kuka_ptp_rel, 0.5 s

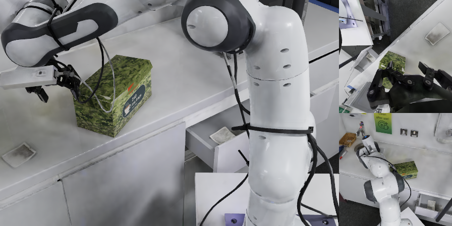R joints -22 13 2 -101 -17 105 80, 260 527 157, 21 -22 -95, 9 97 -21, 87. Camera -651 217 784, 81 2 -59, 3 -100 0

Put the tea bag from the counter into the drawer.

PTP_REL {A1 1.43, A2 8.43, A3 0.39, A4 6.48, A5 8.92, A6 9.09, A7 23.03}
GRIP(87.5)
